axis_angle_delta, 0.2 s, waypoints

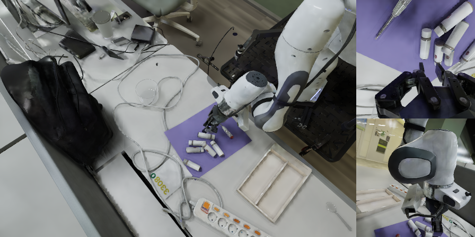R 479 -148 83, 35 -20 -91, 78 60 17, 31. Camera 835 95 983, -29 -35 -89, -75 66 -1

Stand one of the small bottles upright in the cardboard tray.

position: -1.3 0.5 0.2; rotation: 0.88 0.38 -0.30 0.8; gripper: 3.0
